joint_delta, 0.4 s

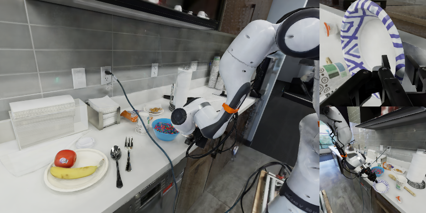R joints 21 19 -20 -138 -67 131 58, 459 -145 30, 2 -77 -64, -1 64 -77, 27. Camera 189 635 535, 52 -75 -40, -79 -60 11

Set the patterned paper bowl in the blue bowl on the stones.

R500500500500500500500485
